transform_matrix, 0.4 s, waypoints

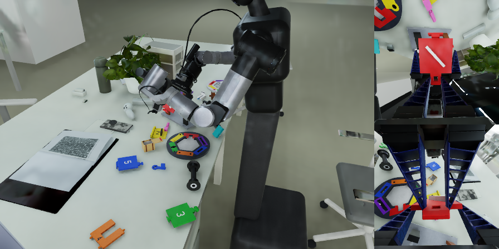R 389 19 167, 33 75 -58, 94 -20 28, 97. L 370 14 227, 1 -81 -59, 94 -19 27, 28. Camera -52 1177 834, 25 -80 -54, -96 -29 0
right matrix: -0.099 0.939 0.330 0.389 0.636 -0.195 0.747 0.019 0.766 0.283 -0.578 0.167; gripper: 0.097
left matrix: 0.331 0.944 0.012 0.370 0.560 -0.186 -0.807 0.014 -0.759 0.274 -0.591 0.227; gripper: 0.028

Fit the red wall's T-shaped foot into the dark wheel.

right matrix: -0.100 0.939 0.330 0.394 0.636 -0.195 0.746 0.028 0.765 0.285 -0.578 0.161
left matrix: 0.331 0.944 0.011 0.370 0.560 -0.187 -0.807 0.014 -0.760 0.273 -0.590 0.227; gripper: 0.012
